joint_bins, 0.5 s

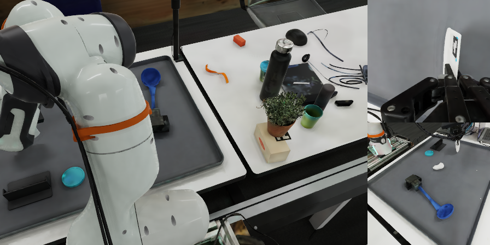R joints -4 25 32 -124 -52 157 -32, 540 305 76, 32 4 -95, -93 -18 -32, 3. Camera -207 -11 869, 60 -22 -77, -34 -94 0

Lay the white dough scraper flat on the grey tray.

129 132 126 130 124 129 129 0
